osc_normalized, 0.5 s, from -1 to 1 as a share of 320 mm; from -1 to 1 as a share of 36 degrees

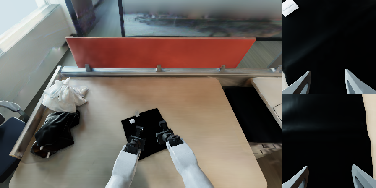R 540 -91 52, 57 19 -80, 31 -95 -1, 62. L 501 68 52, 56 -16 -81, -27 -96 1, 51. Base. Camera 157 59 974, 62 -1 -78, -1 -100 1

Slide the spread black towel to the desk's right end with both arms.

[0.003, 0.008, -0.003, -0.001, 0.000, 0.008, -0.40, 0.017, 0.005, 0.001, 0.004, -0.007, 0.005, -0.16, 0.000, 0.000, 0.000]
